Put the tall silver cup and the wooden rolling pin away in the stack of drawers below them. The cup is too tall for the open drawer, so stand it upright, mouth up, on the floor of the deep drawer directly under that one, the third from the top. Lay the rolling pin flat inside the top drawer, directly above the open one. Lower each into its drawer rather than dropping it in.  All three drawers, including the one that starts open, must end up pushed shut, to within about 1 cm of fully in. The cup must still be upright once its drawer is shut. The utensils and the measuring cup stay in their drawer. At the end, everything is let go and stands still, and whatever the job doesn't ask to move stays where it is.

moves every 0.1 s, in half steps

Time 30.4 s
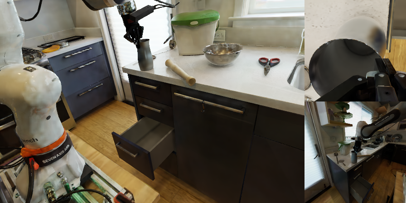C530 R473560498511599513436517425005e419462384

R500502494
R500502494
R502502496
R502502496
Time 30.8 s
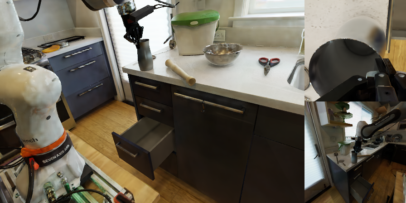C530 R473560497511598513436517425005e419461383

R500480496
R498460494
R494428492
R492398492
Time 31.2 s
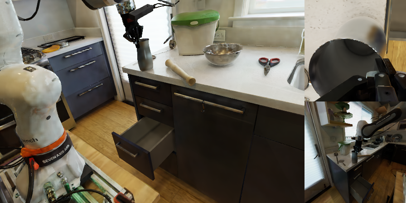C530 R473558496511599512436517425005e418461382

R494392494
R496398500
R498428504
R500454508
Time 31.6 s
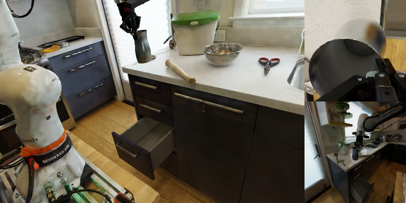C530 R472547494512598513437517425005e416459378

R500472510
R502478512
R502478514
R502478514
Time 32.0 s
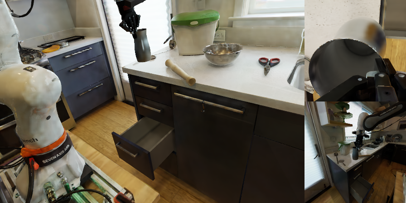C530 R472545494512599513437517425005e416459377

R502484512
R502494510
R502502508
R500506506
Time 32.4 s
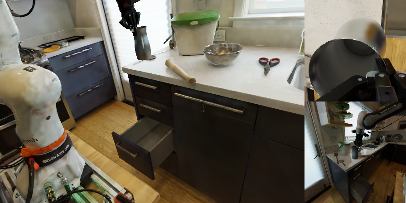C530 R472543495512598513437517425005e416459378

R498506504
R498502502
hold
hold
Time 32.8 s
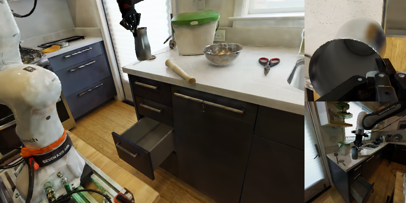C530 R472544496511599512436517425005e416460379

hold
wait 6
R479498479500500498496
R461496461498500496496
R440496440496502494496
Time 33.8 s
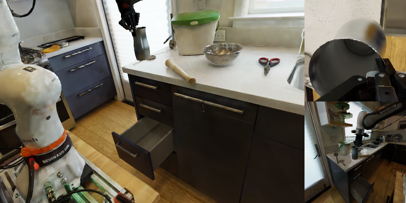C530 R470544495511599512437517424005e415459377

R426496424496502492496
R421496413494504490496
R440498426496504488496
R442506424496504488496
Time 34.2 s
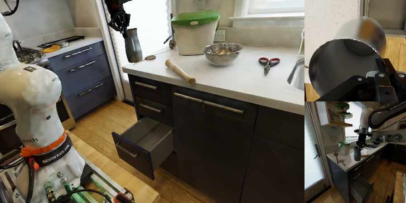C530 R460543487512599510438516423005e410457368

R442514424496504486496
R435522420494504486496
R446520432496504486496
R448530434498502486496
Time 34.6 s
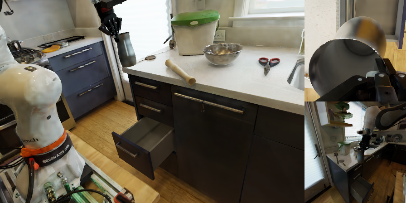C530 R451545478516598507438516423005e405456360

R450542436499502484496
R448554434499502482496
R460546451501502484496
R465558459503502484496
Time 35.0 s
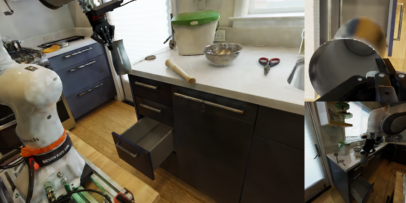C530 R443552470520598503439515422005e402456355

R475568467505502484496
R477582469505502482496
R481570477504500486496
R487574484504500486496
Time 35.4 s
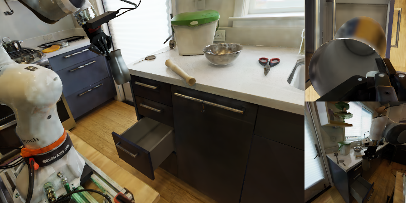C530 R440562465526597502439517422005e400456354

R492578492504500486496
R496592498504500486496
R498582502504500490496
R500588506504500490496
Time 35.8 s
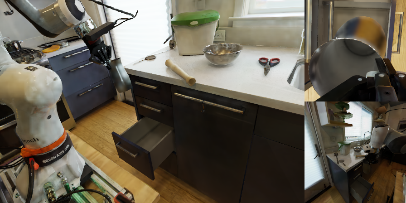C530 R438573463530595501441520422005e401456358

R506590508504500490496
R506598510504500490496
R502584510504500492496
R500588510506498494496
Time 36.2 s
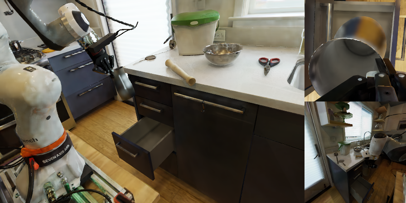C530 R440585464534594501442522422005e404457366

R500592512508498494496
R500600512508498494496
R496588508506498496496
R492592510508498498496
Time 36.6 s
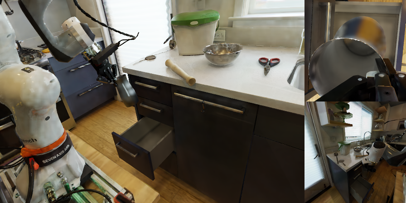C530 R441597464538593502443525422005e409458375

R492594512510498498496
R493600516512498498496
R491586516510498500496
R493592518510498502496
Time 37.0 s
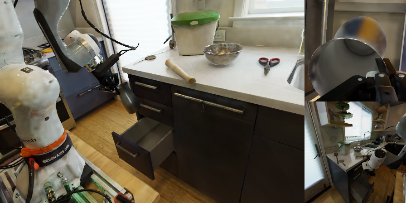C530 R441609464541591505445529422005e415461385

R495596520510498504496
R495604520510498504496
R491592518508498506496
R489596518508500508496
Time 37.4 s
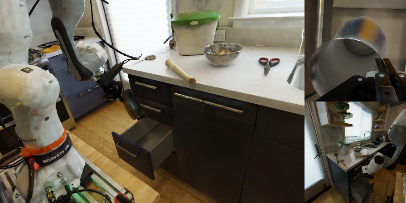C530 R443621465541591508445532423005e422467395

R487600520508498510496
R487606520508498512496
R486592516506498512496
R486596516504498514496
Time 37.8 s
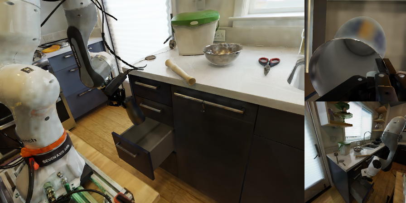C530 R445633467538592510444531424005e428475404

R487600516503498516496
R487608518505498516496
R488594512503498516496
R486600510503500516496
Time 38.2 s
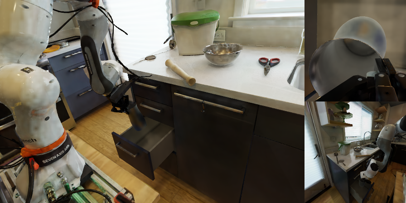C530 R446645469533594511442530424005e434484412

R486602510503500518496
R488608512503498520496
R488594508501498520496
R488598506501498520496
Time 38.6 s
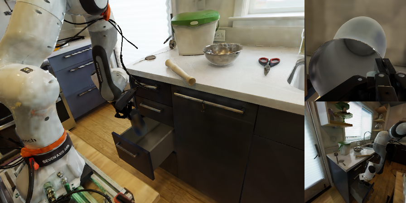C530 R447657472528595512440527425005e439494418

R488602504501498520496
R488610506503498522496
R486594502501498520496
R484600499501500520496
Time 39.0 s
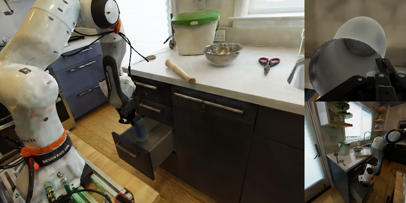C530 R448669473522597512438523425005e445506422

R484600499501498520496
R482598501501496520496
R482586499501496518496
R480578495501496516496
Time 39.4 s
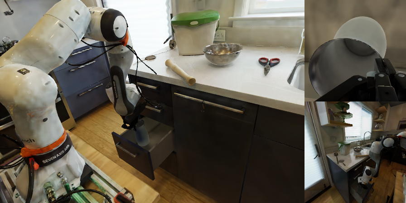C530 R449680475517598512435520427005e449517424

R478568493502494512496
R476558491502492510496
R474550491502494510496
R472540489502494510496
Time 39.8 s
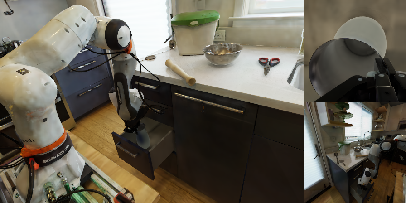C530 R450687475516598513435520426005e451524424

R472534489500496510496
R472530487500496510496
R472530485500496510496
R473532483500496508496
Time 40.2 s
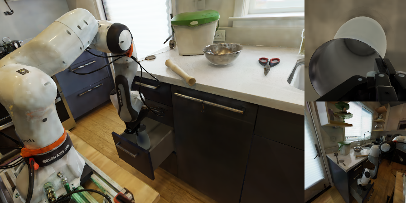C530 R450690476515598513435520426005e451527425

R471532483500496508496
R471526483500496508496
R473520483500496508496
R473516483500496508496
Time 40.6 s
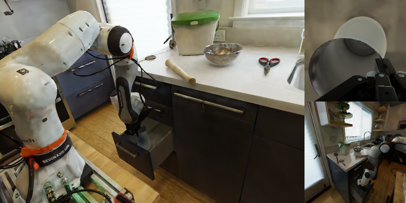C530 R450692476515598513435519426005e451529425

R473512483500496508496
R473512483500496508496
R471510481500496508496
R475510481500496506496
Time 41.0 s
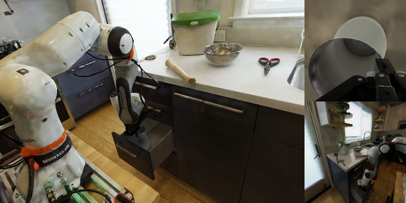C530 R448693475513598513436518426005e451530425

R484508486
R492504492
R496504492
R496502492
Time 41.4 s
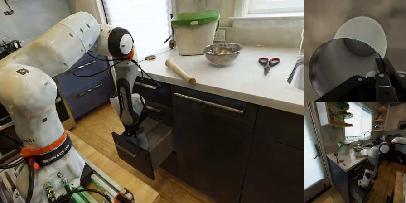C530 R447693475511598514436518425005e451530425

R498502494
R498502494
R498502494
R498502494
R498502494
R498502494
R498502494
R498502494
R498502494
R498502494498500500526
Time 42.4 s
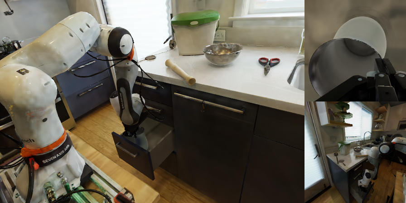C530 R447693475511598514436518425005e451530425

R498502494498500500526
R498502496498500500523
R502498504500502500514
R504494512502502500505
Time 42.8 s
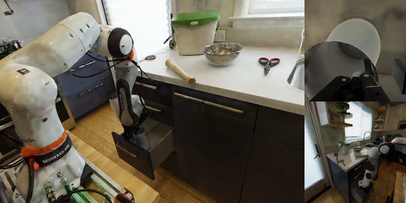C530 R446695472511599512436516425030e451531425

R506492512
R506492512
R506492512
R504494510
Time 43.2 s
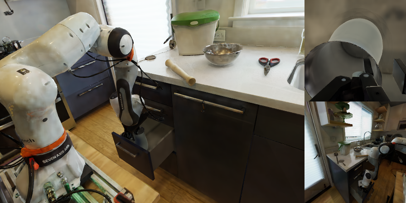C530 R446695473511599512436517425030e451531425

R502494506
R500496504
hold
R496474498
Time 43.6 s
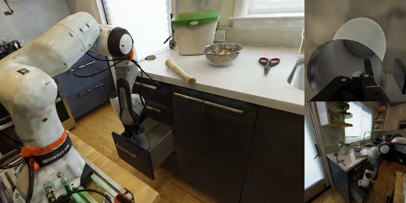C530 R447694474511598513436517425030e451530425

R494450494
R488414488500500498500
R485384478
R463390463502500496492
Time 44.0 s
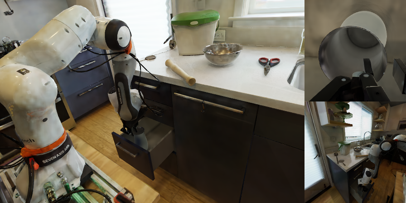C530 R445685475511598515436518425029e450522424

R446404450502500494492
R434428440502500492494
R430452436502500488490
R426468438504500488490
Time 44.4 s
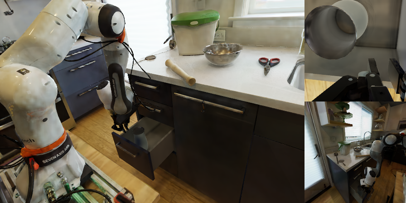C530 R435675470511598516436520426020e447512423

R426476442506500488493
R447480456506500490500
R449486460506500490490
R447490464508500488490
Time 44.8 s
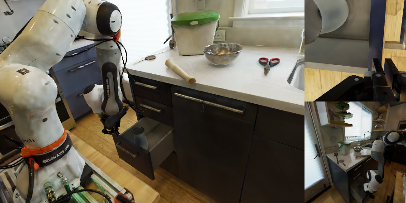C530 R422674462514597518437523426006e445509423

R437494462510500488493
R451494472508500490500
R464522491510500490500
R476550511512498488500
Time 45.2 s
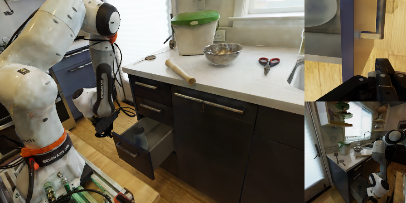C530 R414674458517597520437526427003e443508424

R477568519512498488490
R493568536512500490497
R510562556512500492498
R526544565512500492500
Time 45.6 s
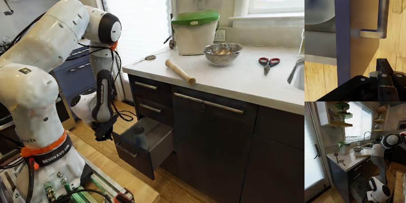C530 R414681461522594524438533429000e442516427

R534528565510498494500
R546520565512498490500
R556516570516496485500
R565516580521496481500
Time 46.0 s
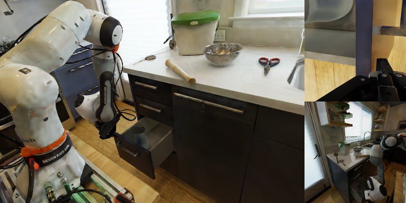C530 R418683468525593528439538430000e443519428

R579514595527498475500
R589512605531500473500
R573512588525500479500
R573512588525500479500
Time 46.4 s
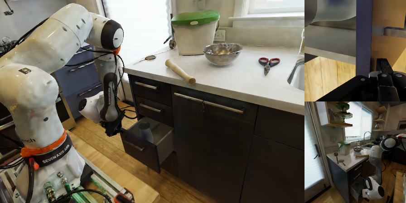C530 R426683477532587537443549434000e443521428

R571512588525500479500
R575512592527500477500
R564510578523500481500
R567510582521498481500
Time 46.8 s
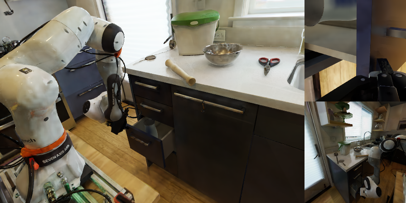C530 R435684488539580545448560439000e443524429

R569510586523498481500
R575510592525498479500
R565510580521500483500
R567510584518500485500
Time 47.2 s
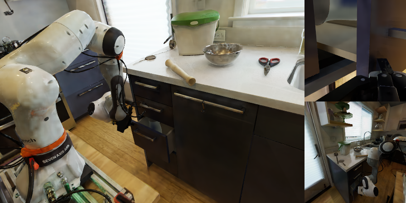C530 R442684496544575550452567443000e443527429

R569510586516500487500
R571510588516498487500e486548512
R569510586512498488500e486546512
R565508582508498490500
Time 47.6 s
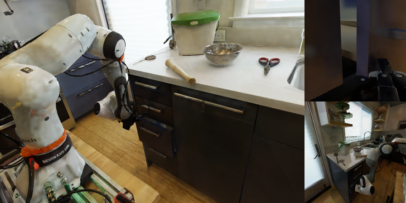C530 R451684506548569554454572448000e442532430

R554508572506498494500
R546506561504498496500
R538508551
R535508545
